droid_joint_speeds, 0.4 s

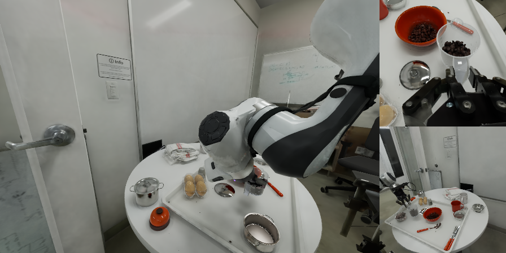R joints 31 45 0 -101 -37 110 -27, 510 157 133, -7 -70 -71, -99 11 0, 25. Camera 414 609 436, 62 -74 -24, -76 -65 2

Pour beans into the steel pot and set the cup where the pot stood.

[0.00, 0.00, 0.00, 0.01, 0.00, -0.01, 0.00, 1.00]
